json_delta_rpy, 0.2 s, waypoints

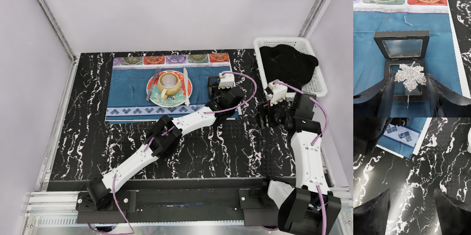R 278 -304 172, 73 35 -59, 43 -90 0, 58. L 490 -172 53, 97 5 -24, 6 -100 1, 40. Camera -196 4 982, 50 2 -87, -1 -100 -3

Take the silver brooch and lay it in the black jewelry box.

{"right": {"position": {"x": 0.0, "y": 0.0, "z": -0.3}, "rotation": {"roll": 0.1, "pitch": 0.0, "yaw": 0.1}}, "left": {"position": {"x": 4.3, "y": 7.4, "z": -13.2}, "rotation": {"roll": 1.2, "pitch": 0.5, "yaw": 1.5}, "grip": 0.32}}
